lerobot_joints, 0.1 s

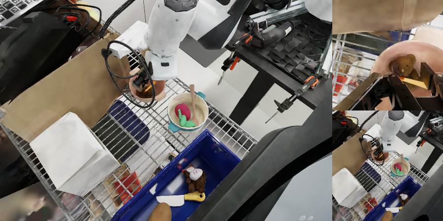R joints -22 55 6 -92 -38 157 -93, 698 -216 40, 20 -25 -95, -94 -32 -12, 38. Camera 893 129 611, -30 -34 -89, -76 65 0
{"j1.pos": -21.7, "j2.pos": 54.7, "j3.pos": 5.7, "j4.pos": -91.7, "j5.pos": -38.2, "j6.pos": 157.4, "j7.pos": -92.6, "grip.pos": 42}

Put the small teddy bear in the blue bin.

{"j1.pos": -22.6, "j2.pos": 57.2, "j3.pos": 6.5, "j4.pos": -89.2, "j5.pos": -37.4, "j6.pos": 157.4, "j7.pos": -93.7, "grip.pos": 42}
